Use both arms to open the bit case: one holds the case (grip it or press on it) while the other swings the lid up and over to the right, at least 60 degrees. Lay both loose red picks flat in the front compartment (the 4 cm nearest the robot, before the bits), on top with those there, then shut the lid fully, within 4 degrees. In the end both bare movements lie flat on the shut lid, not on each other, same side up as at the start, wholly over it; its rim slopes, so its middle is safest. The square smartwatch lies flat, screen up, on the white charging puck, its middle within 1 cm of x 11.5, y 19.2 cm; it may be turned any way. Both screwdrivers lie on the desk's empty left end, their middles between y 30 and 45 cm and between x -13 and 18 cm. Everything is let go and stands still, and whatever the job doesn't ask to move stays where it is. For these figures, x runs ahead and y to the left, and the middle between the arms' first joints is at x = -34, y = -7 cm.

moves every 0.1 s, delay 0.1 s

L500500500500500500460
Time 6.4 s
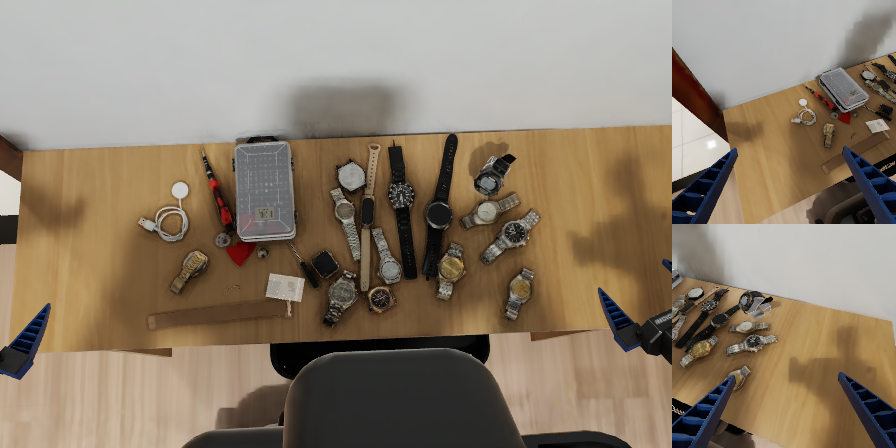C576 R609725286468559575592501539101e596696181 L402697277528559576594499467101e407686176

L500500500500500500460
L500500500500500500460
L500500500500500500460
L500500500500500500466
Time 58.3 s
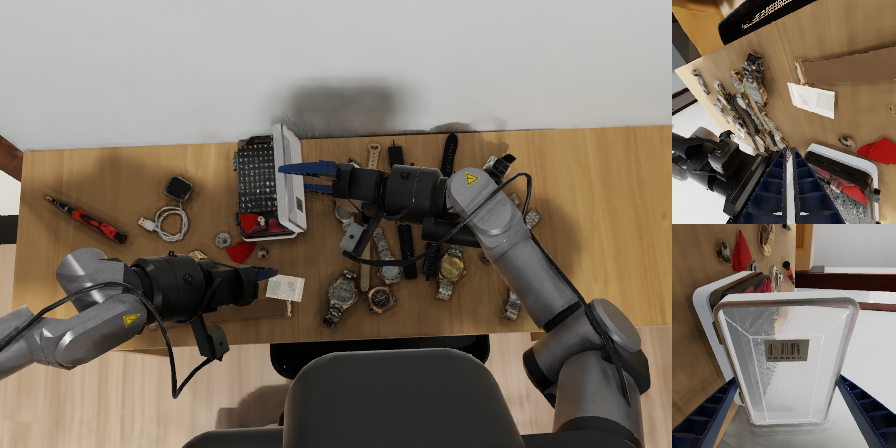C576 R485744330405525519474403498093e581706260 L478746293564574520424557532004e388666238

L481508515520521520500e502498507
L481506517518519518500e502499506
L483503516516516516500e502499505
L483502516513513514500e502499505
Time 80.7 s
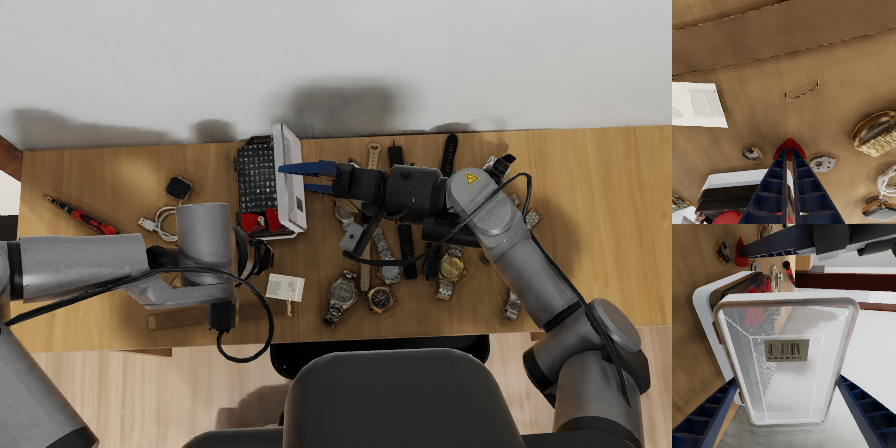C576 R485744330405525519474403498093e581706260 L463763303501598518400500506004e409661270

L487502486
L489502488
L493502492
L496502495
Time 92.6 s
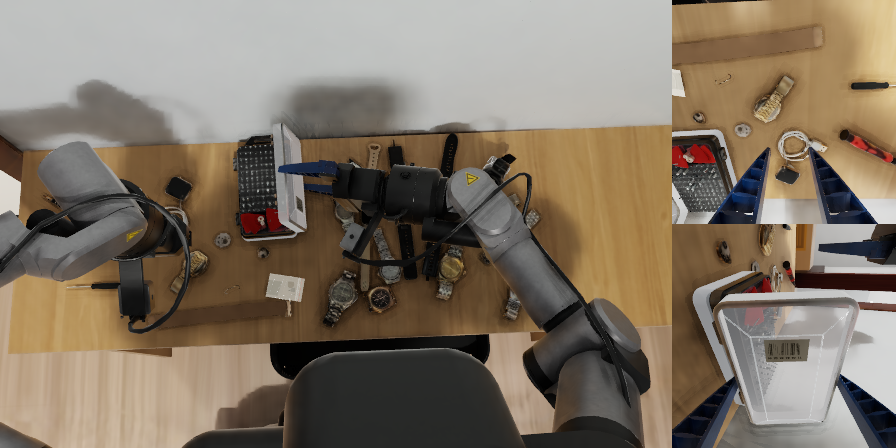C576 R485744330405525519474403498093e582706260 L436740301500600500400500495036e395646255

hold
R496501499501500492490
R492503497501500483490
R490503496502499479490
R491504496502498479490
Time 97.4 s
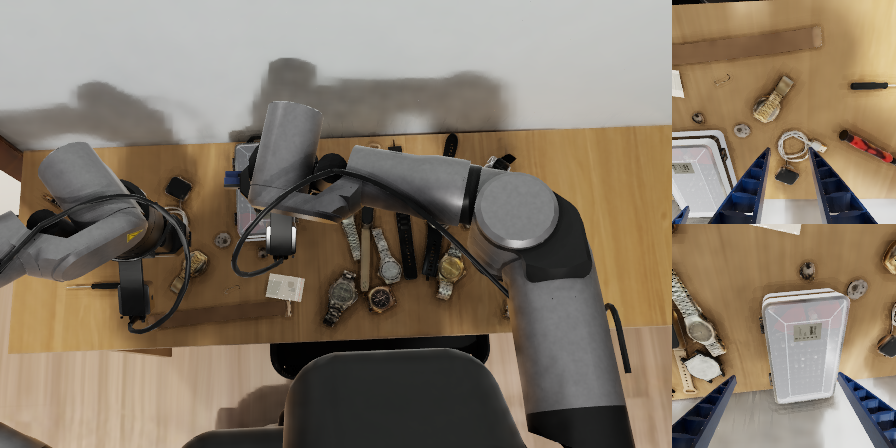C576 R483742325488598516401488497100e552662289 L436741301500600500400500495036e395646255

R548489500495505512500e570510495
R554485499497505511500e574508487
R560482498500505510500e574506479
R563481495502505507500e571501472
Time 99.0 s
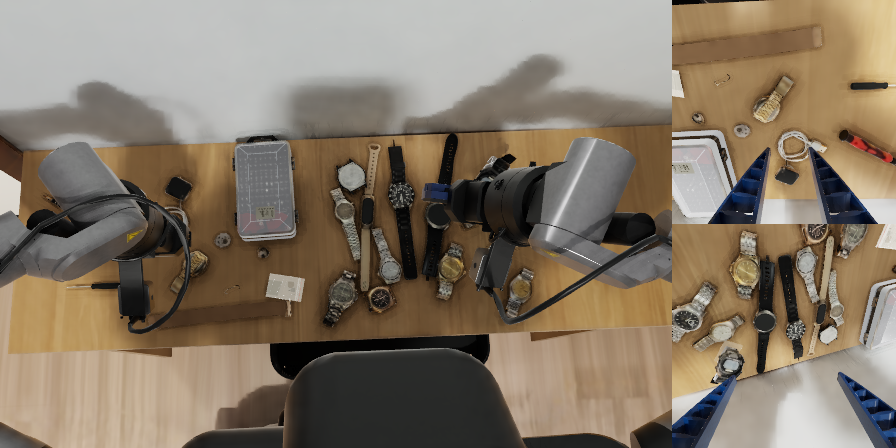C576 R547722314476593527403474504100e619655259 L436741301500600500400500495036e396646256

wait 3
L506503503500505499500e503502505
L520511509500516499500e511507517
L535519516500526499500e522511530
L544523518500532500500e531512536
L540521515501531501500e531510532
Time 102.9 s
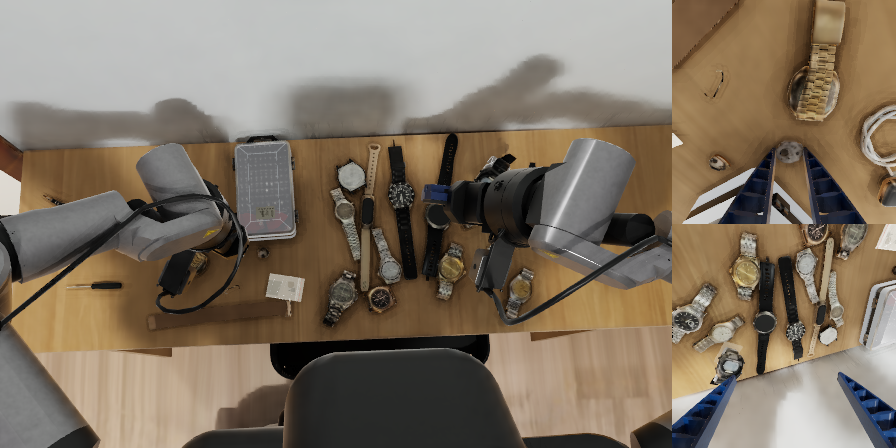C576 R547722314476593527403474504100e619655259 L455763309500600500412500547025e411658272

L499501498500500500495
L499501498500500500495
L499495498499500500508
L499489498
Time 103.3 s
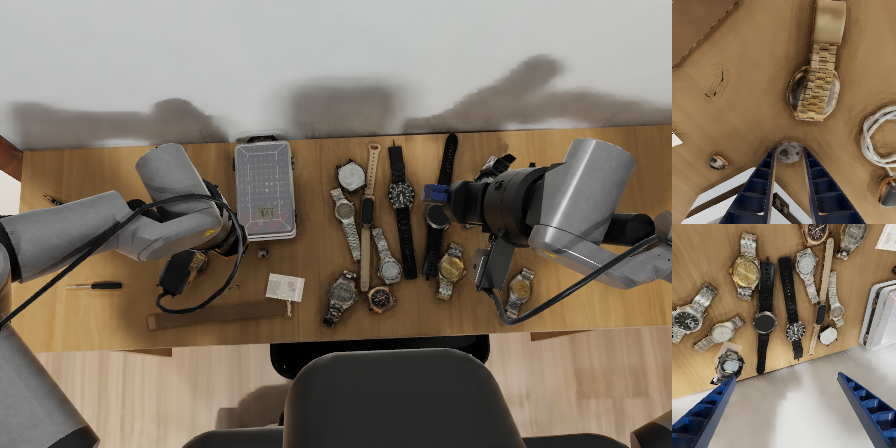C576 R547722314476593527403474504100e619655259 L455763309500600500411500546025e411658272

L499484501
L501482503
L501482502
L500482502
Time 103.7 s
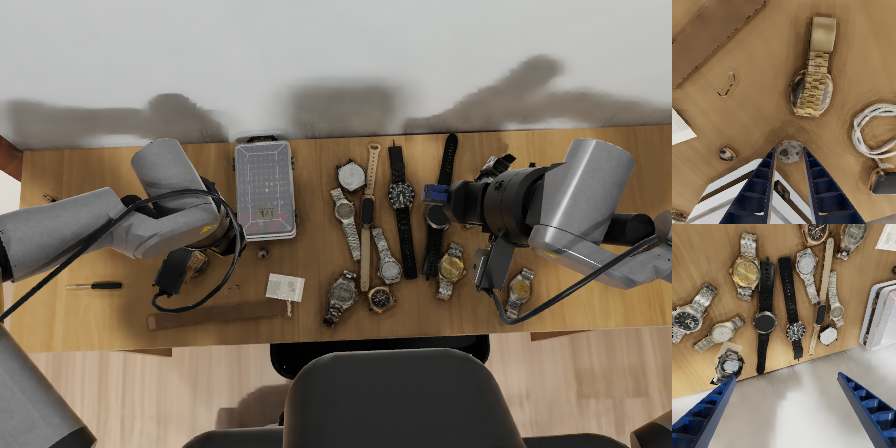C576 R547722314476593527403474504100e619655259 L455758308500600499411501546025e410655271

L500482502
L500483502
L501483502
L500483502
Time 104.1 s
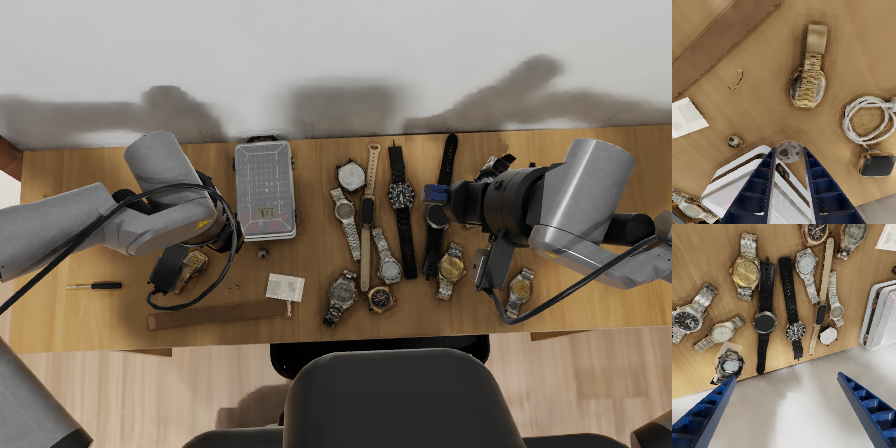C576 R547722314476593527403474504100e619655259 L455752308500600499411501546025e409652271

L500482502
L500482502
L501482502
L501482501
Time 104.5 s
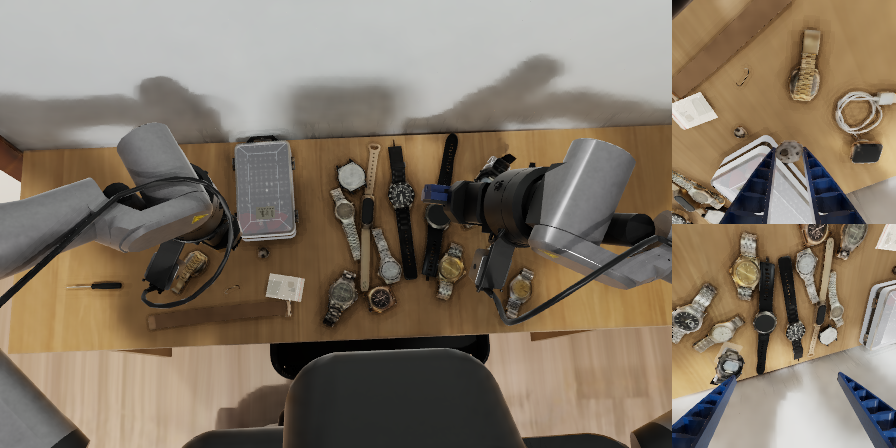C576 R547722314476593527403474504100e619655259 L455746308500600499411501546025e408649270

L500482501
L500483502
L500489502
L501495502
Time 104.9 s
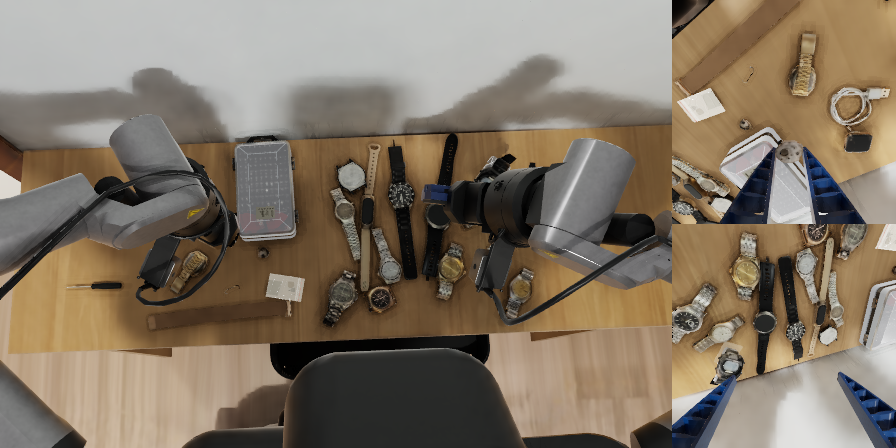C576 R547722314476593527403474504100e619655259 L455741308500600499411501546025e407646269

L500497500
L500497500
L500497501
L500498501
hold
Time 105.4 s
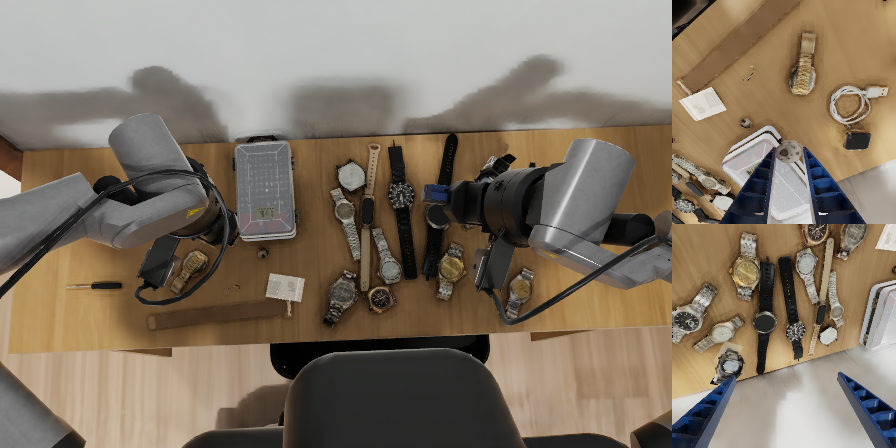C576 R547722314476593527403474504100e619655259 L455740308500600499411501546025e407645269

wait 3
L502501504500498500500e503501502
L506504512500494500500e510504509
L513509522500488500500e519509516
L519513529500483501500e528514521
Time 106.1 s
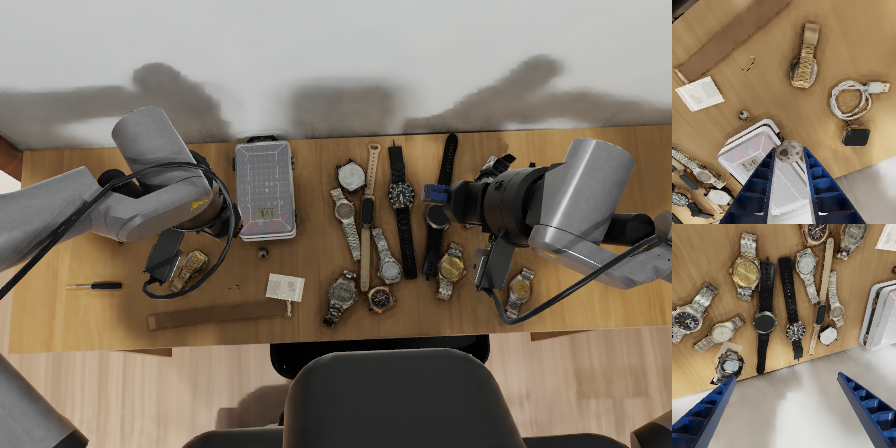C576 R547722314476593527403474504100e619655259 L457741312500600500408500540025e410647271

L524516532500481501500e534517523
L527516532500480500500e538517522
L528516528500480500500e538517518
L525515523500482500500e535515514
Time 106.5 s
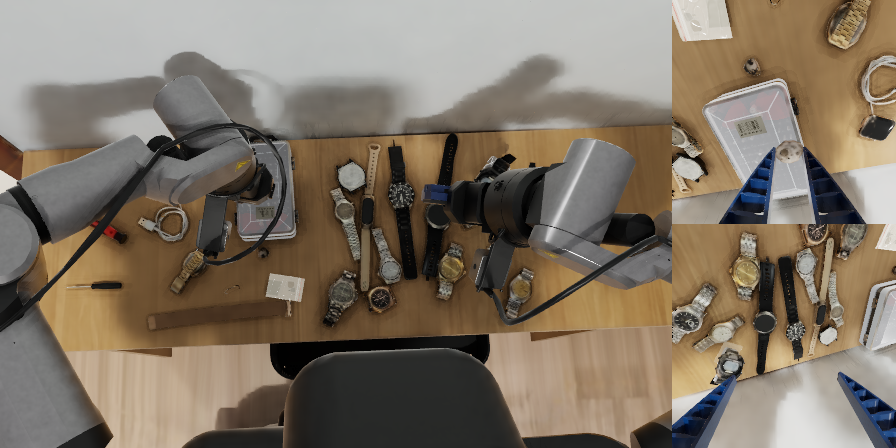C576 R547722314476593527403474504100e619655259 L466746325500600500401500513025e423652279

L520512516500486500500e529512510
L512508509500491500500e518508506
L505504503500497500500e508504502
L501502500
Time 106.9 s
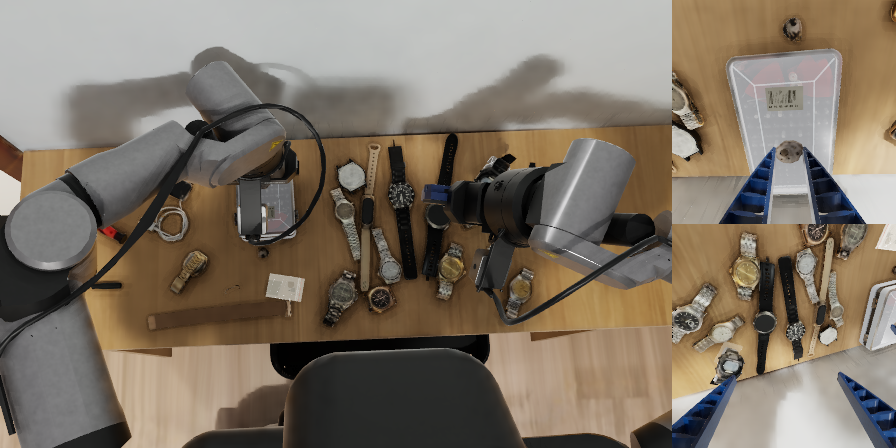C576 R547722314476593527403474504100e619655259 L473750331500600500400500496025e433657283

hold
hold
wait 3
L500501500499500500514
L500501500499500500510
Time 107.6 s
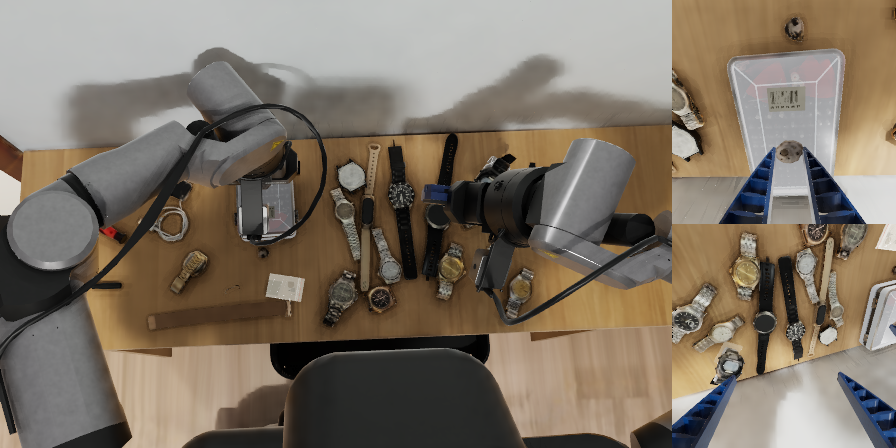C576 R547722314476593527403474504100e619655259 L473750331500600500400500496027e433657283

L500500500500500500505
hold
hold
hold
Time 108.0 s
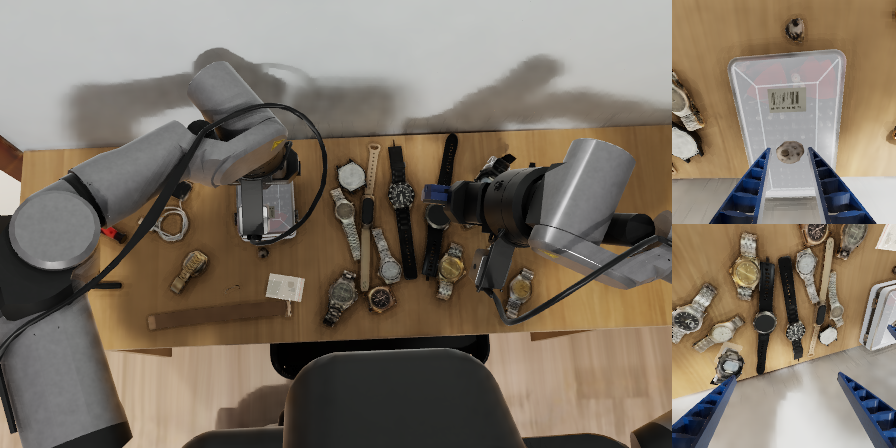C576 R547722314476593527403474504100e619655259 L473751331500600500400500496035e433657283

L499493501
L499488500
L501484500
L502484500
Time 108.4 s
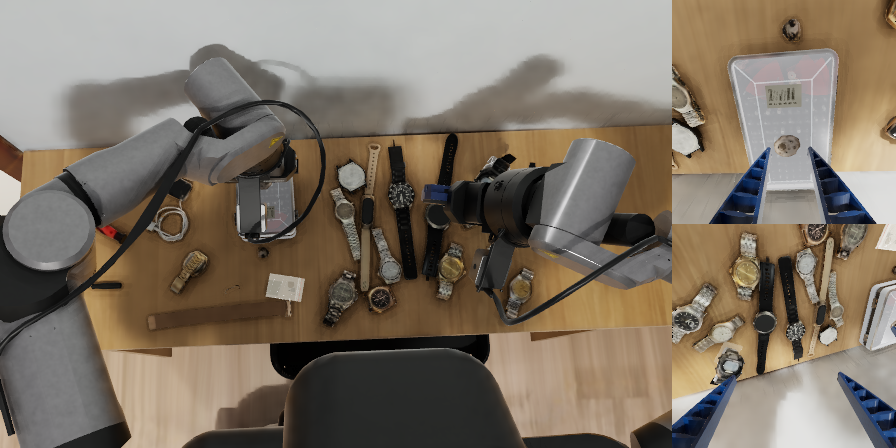C576 R547722314476593527403474504100e619655259 L473748331500600500400500496035e433655283

L502484500500500500495
L501484500500500500495
L501487500500500500495
L501493500e502489500
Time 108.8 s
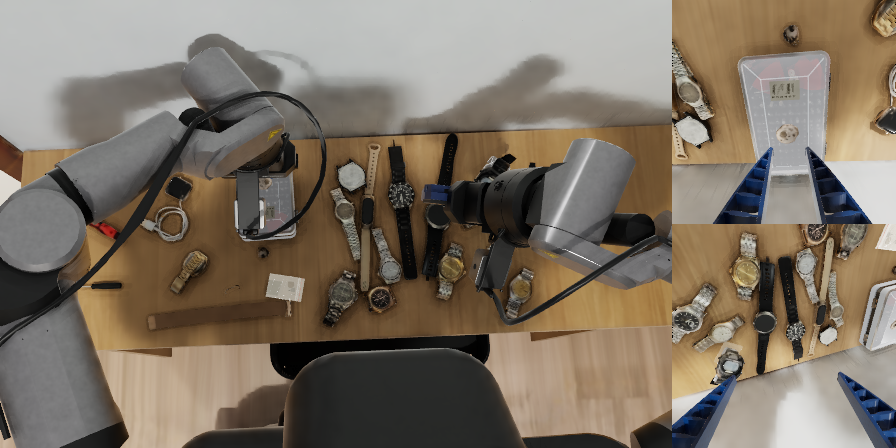C576 R547722314476593527403474504100e619655259 L473742331499600500400499496030e432652283

L502497499e502492500
hold
hold
hold
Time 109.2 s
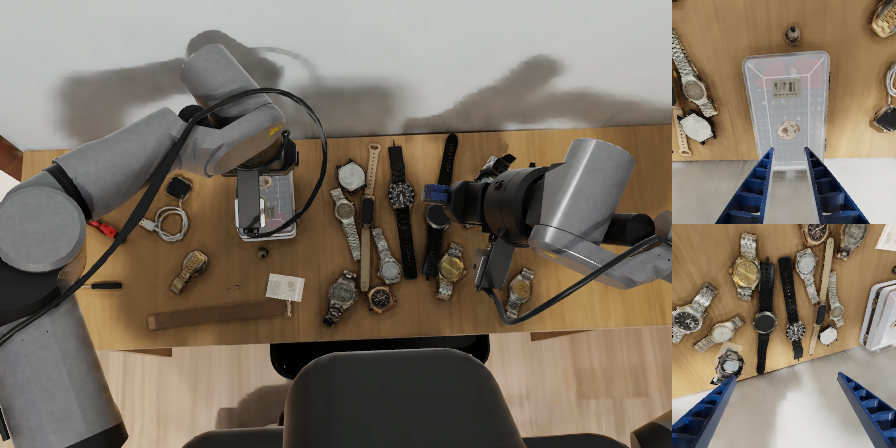C576 R547722314476593527403474504100e619655259 L473741331500600500400500496029e432650283

L500501498e498500499
L499503491e494499498
L498506482501500501500e489497496
L497508473e485496495
L497509465e483495493
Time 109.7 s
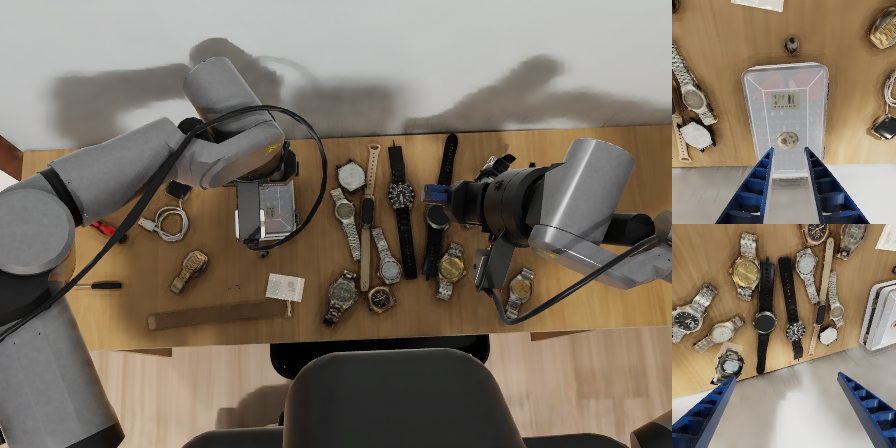C576 R547722314476593527403474504100e619655259 L473742326499600501400499496029e429649282

L497509460e482495492
L498508458e483495492
L499507460e486496493
L499505467499500499500e488497494
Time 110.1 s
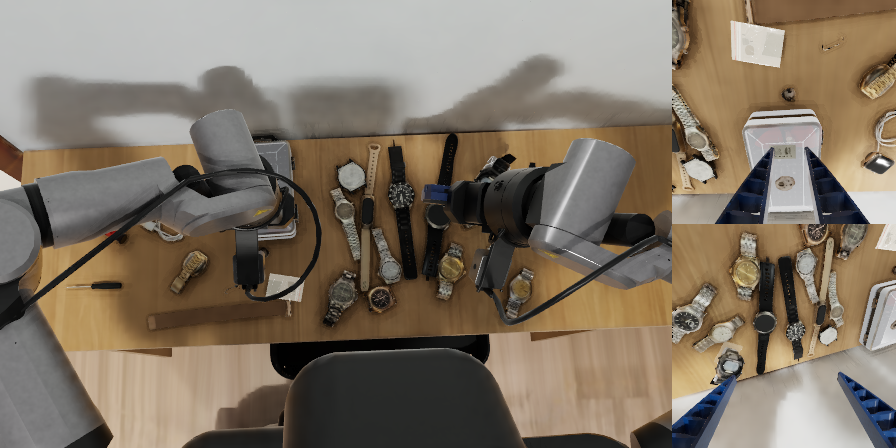C576 R547722314476593527403474504100e619655259 L472745310499600501400499496029e423647279

L499503478e492498496
L499501491e497499498
L500501498
hold
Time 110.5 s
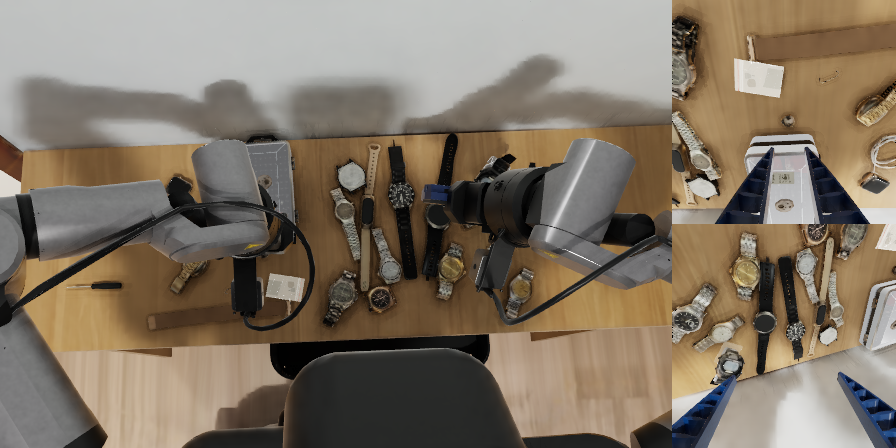C576 R547722314476593527403474504100e619655259 L472746303500600500400500496029e420647278

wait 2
L500519501e503511503
L501552501e510531507
L500562495e512537507
L498536492e506522503
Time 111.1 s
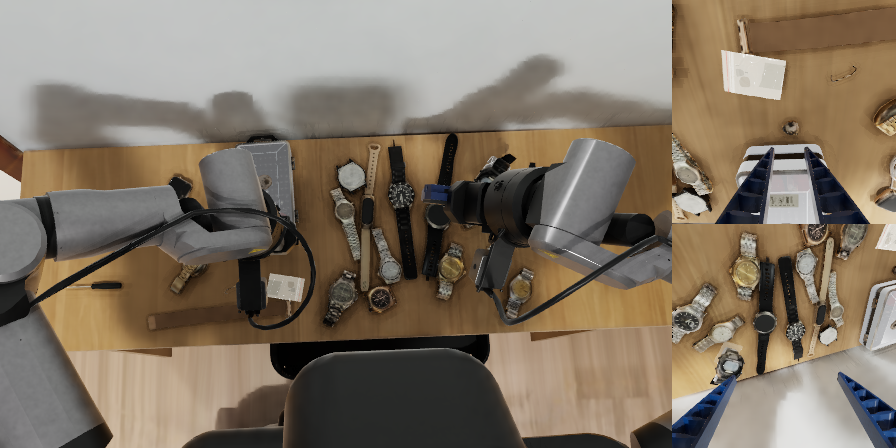C576 R547722314476593527403474504100e619655259 L473758304500600501400500496029e422652279

L499510497
L500501500
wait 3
L500501500
L500501500499500500495
L500501500499500500495
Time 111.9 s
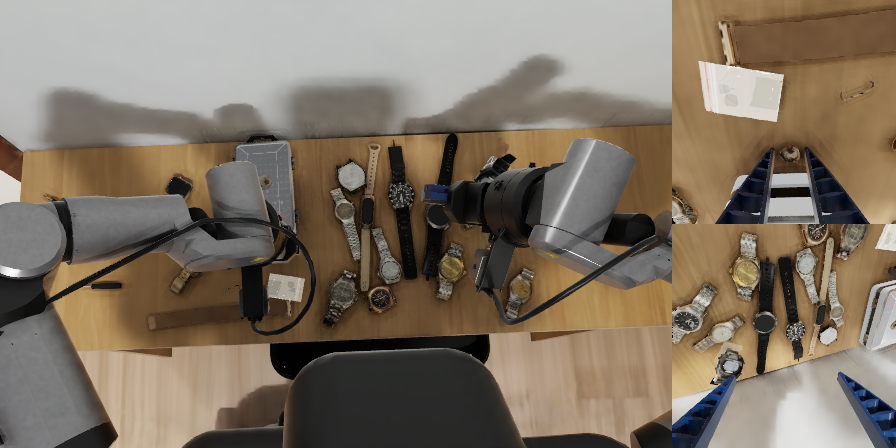C576 R547722314476593527403474504100e619655259 L472763303500600500400500496027e423657279

L500501499500500500495
L500501498500500500495
L500501498499501500495
L500501498499500500495
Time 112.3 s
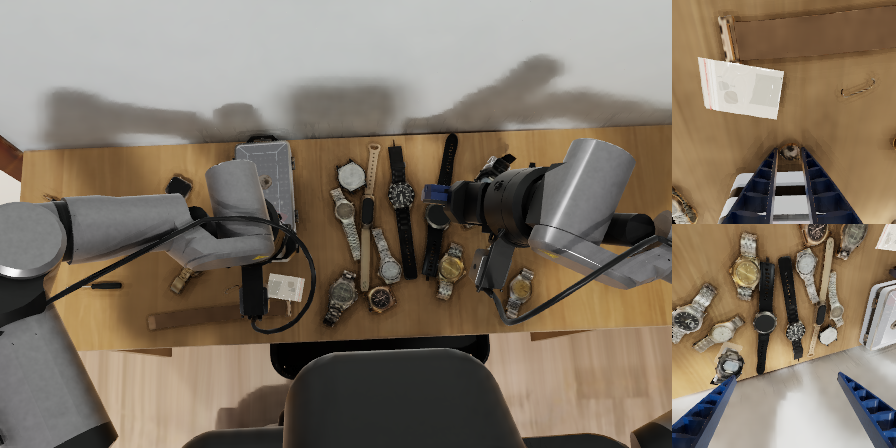C576 R547722314476593527403474504100e619655259 L472763303500600500400500496021e423657279

L500501498500500500495
L500501498500500500495
L500501498499500500495
L500501498499500500495
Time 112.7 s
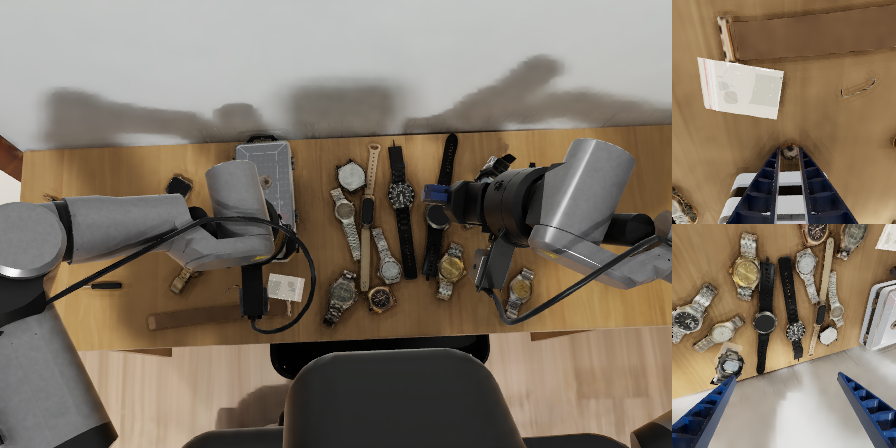C576 R547722314476593527403474504100e619655259 L472763304500600501400500496017e423657279

L500501498499500500495
L500495498499500500508
L500489498
L500484500
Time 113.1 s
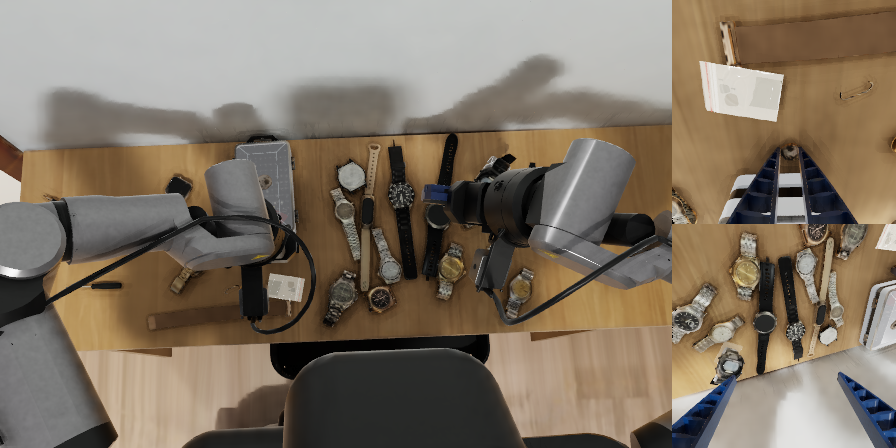C576 R547722314476593527403474504100e619655259 L472763303500600499400500495017e423656279

L501483502
L501483501
L502483501
L502483501
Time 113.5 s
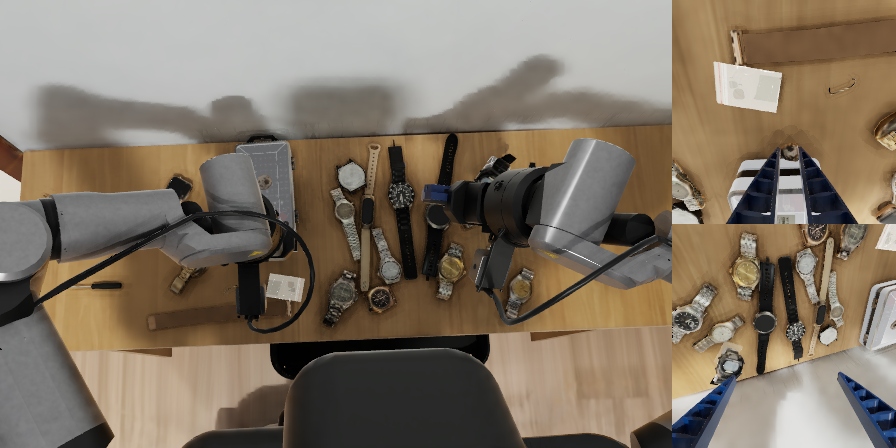C576 R547722314476593527403474504100e619655259 L472757303500600499400499495017e422653279

L502483502
L501483501
L501483501
L501483501
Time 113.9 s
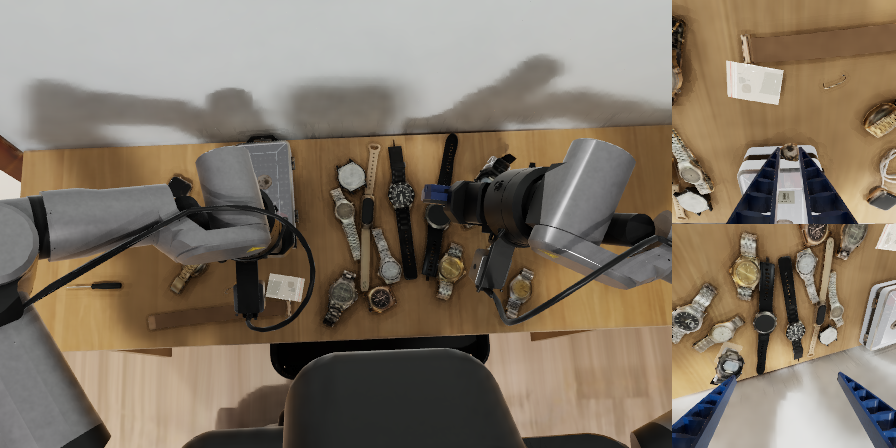C576 R547722314476593527403474504100e619655259 L472751303500600499400500495017e421649278

L502483501
L502489501
L501495501
L501498500
